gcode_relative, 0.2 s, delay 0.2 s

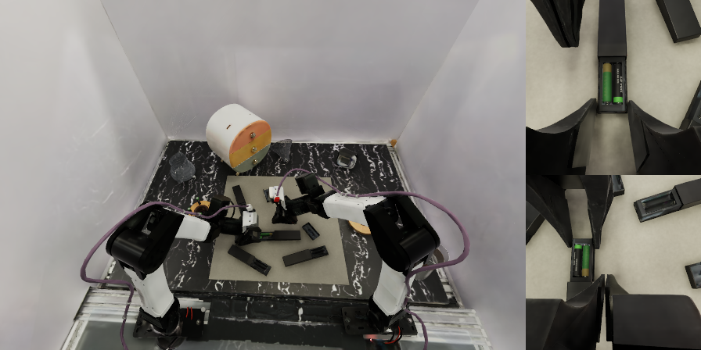R 310 -13 64, -1 86 -50, 100 1 -1, 2. L 270 45 22, 1 -91 -41, -100 -1 0, 34. Camera -81 8 817, 62 2 -78, -1 -100 -3

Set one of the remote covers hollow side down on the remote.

T1 G91 G1 X0.1 Y-0.4 Z-0.1 A0.0 B0.0 C0.0 S1.8
T2 G91 G1 X0.0 Y0.0 Z0.0 A0.0 B0.0 C0.0 S22.3
